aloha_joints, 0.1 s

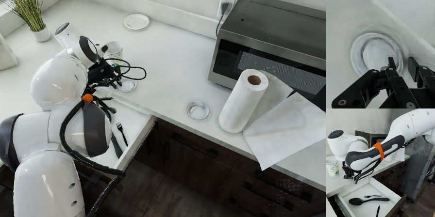R joints 38 48 4 -70 -31 115 14, 627 426 20, 27 -31 -91, -59 69 -41, 27. Camera 149 -121 799, 50 31 -81, 53 -85 0
[0.671, 0.835, 0.072, -1.222, -0.540, 2.007, 0.247, 0.30]

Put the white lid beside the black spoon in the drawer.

[0.669, 0.835, 0.072, -1.226, -0.538, 2.002, 0.246, 0.30]
